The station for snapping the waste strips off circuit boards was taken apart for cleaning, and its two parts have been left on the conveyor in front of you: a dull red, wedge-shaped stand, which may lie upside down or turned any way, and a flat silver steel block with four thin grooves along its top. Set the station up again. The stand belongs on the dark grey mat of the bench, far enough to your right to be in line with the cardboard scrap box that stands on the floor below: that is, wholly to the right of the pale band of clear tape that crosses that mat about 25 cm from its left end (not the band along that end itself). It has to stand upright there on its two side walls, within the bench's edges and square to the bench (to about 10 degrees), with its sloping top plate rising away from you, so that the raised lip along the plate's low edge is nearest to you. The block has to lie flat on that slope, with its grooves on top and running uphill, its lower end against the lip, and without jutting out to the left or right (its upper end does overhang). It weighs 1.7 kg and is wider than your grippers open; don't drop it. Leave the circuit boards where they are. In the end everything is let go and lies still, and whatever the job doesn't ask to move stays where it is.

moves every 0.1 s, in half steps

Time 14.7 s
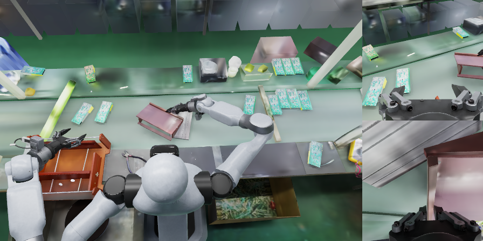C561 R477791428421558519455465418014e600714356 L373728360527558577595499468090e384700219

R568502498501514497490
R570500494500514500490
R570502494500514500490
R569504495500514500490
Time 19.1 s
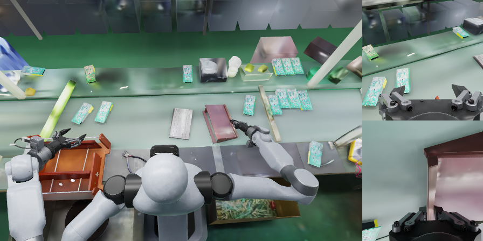C561 R587807420460558571409465477014e628717288 L373728360527558577595499468090e384700219

R498512497
R498508497
R498508497
R498508497
R498508497
R500506496
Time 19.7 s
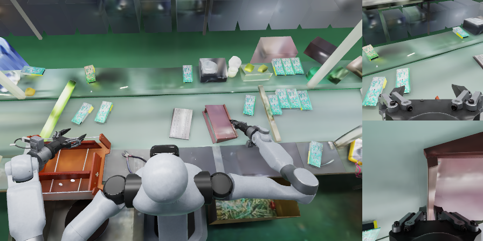C561 R587807420460558571409465477014e628717289 L373728360527558577595499468090e384700219

R500506496
R499504498
hold
hold
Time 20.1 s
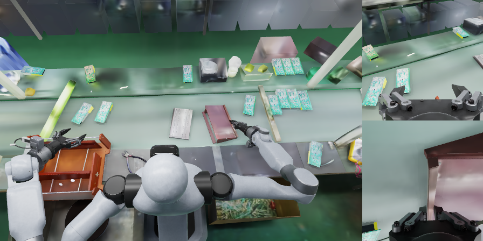C561 R587808420460558571409465477014e628717289 L373728360527558577595499468090e384700219

hold
R499498498498500501518
R499496498498502501518
R502490499497500499516
R508490498495500499505
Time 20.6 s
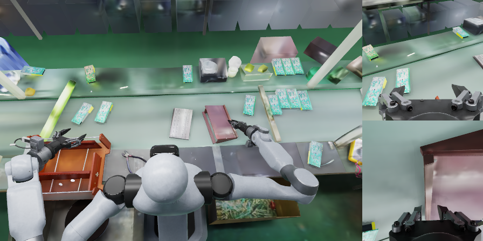C561 R586806420459559569409464477031e628717289 L373728360527558577595499468090e384700219

R512488500489498497500
R512490500484496496500
R511490503477492492500
R506494503469488490500
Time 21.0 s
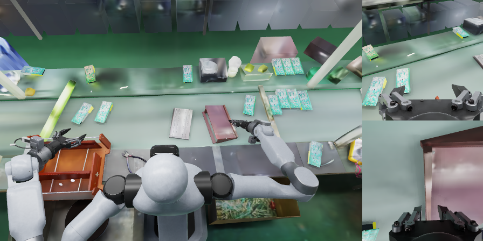C561 R587806419458571557409464478031e628717292 L373728360527558577595499468090e384700219

R506494506467488491500
R507496508467488491500
R509498504467488491500
R510498506467488491500
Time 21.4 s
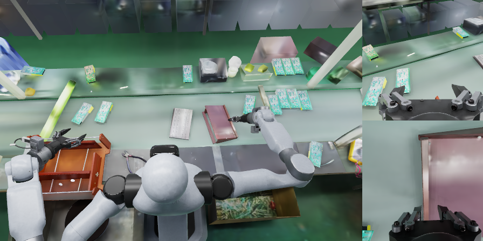C561 R585805419457583535410463477031e625711308 L373728360527558577595499468090e384700219

R517500502465488488500
R523500496462488485500e420344645
R525498495462488485500e394364648
R527500498464488486500
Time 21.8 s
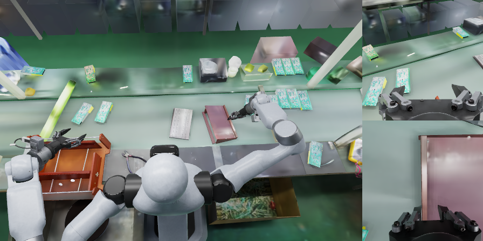C561 R585804419460591508410463477032e610687334 L373728360527558577595499468090e384700219

R524508498466490485500
R521512497467490487500e374476623
R520510498472492488500
R522512499480494489500
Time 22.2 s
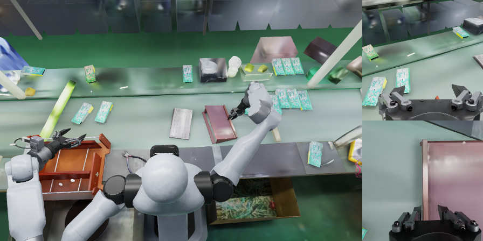C561 R585805418466593486410463477032e589682355 L373728360527558577595499468090e384700219

R519510496489498493500
R513506499
R511502498
R506502499
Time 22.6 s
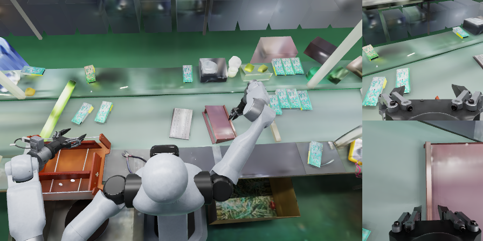C561 R587806418468593483409465478032e585684359 L373728360527558577595499468090e384700219

R505502497
R505502497
R503502498
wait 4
R500504496
R497506490503500501500
R497504490
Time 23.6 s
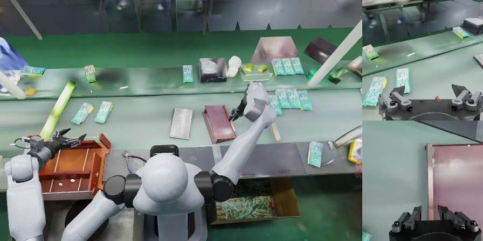C561 R587807417469594484409465478032e585683359 L373728360527558577595499468090e384700219

R495502496e467488514
R496506500e454490524
R502508496
R501510495
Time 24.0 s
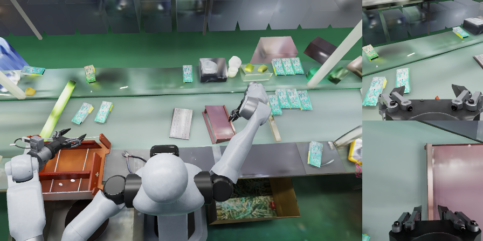C561 R587808417468593484409465478032e580682361 L373728360527558577595499468090e384700219

R496506498e470500515
R500500500
R500500500
hold
